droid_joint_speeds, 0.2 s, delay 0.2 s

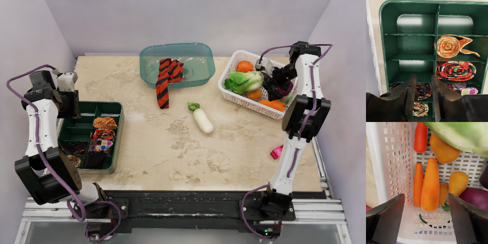R joints -13 134 131 -83 -24 -79, 460 -368 126, 14 38 -91, 92 -39 -2, 67. L joints 23 83 72 -49 11 19, 314 412 178, 51 0 -86, 0 -100 0, 24. Camera -154 6 977, 48 0 -88, 1 -100 0

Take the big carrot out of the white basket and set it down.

[0.00, 0.04, 0.01, 0.00, -0.02, -0.01, 0.24, 0.00, 0.00, 0.00, 0.00, 0.00, 0.00, 0.71]
